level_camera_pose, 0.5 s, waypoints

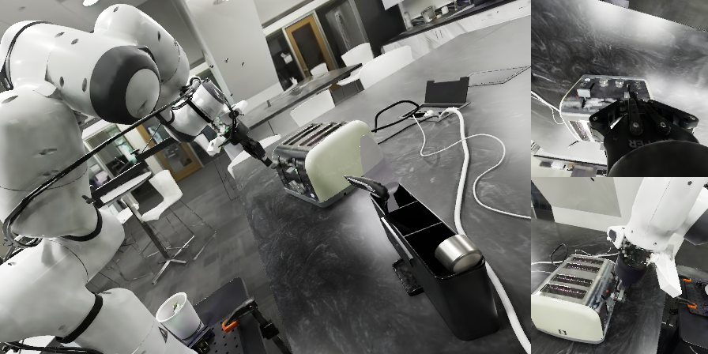R -126 247 904, 28 96 2, -39 10 91, 0. Camera 407, -16 30 94, 88 47 0
R469562476528596502461510591000

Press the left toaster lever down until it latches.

R469565477528596502461510591000
